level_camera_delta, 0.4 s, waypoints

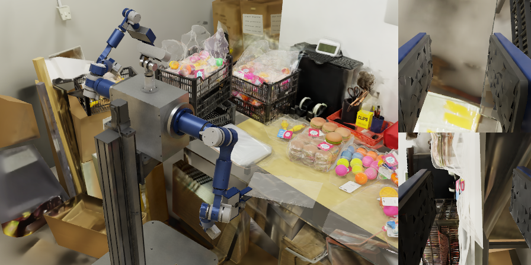R 246 1591 1912, 73 0 69, 0 100 -1, 40. L -282 1142 2690, 33 83 45, 81 -1 -59, 30. Base. Camera 1595, 0 54 84, 100 0 0

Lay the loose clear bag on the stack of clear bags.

R505502503501500500460 L500500500500500500501 B500500500
